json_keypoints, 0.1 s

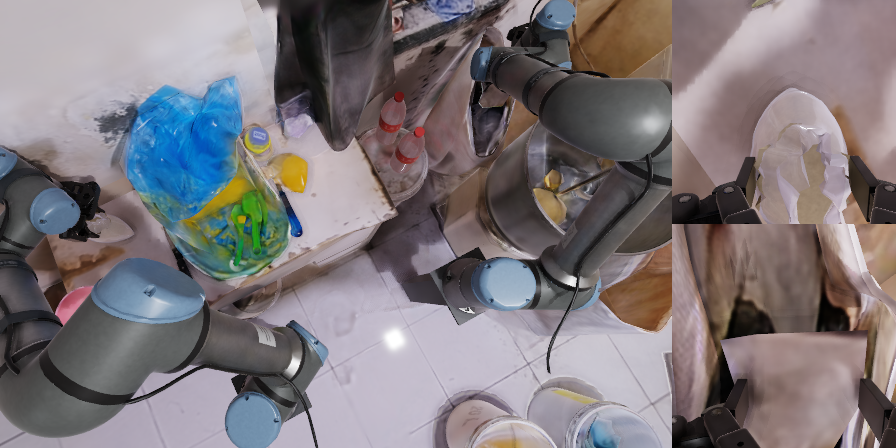R 475 -705 215, 0 0 -100, -61 -79 0, 76. L 598 511 315, -14 7 -99, -89 44 16, 64. Camera 152 34 1224, 17 -9 -98, -46 -89 0
{"right": {"points": [475.5, -704.5, 335.1, 504.4, -666.9, 214.9, 446.1, -742.7, 215.2]}, "left": {"points": [614.8, 502.1, 433.6, 560.7, 529.0, 321.8, 634.7, 492.6, 308.4]}}

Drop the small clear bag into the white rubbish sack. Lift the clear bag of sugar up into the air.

{"right": {"points": [474.8, -704.7, 314.1, 500.5, -670.8, 194.0, 448.3, -738.8, 194.3]}, "left": {"points": [614.8, 501.9, 433.5, 578.7, 520.1, 318.5, 616.7, 501.3, 311.7]}}
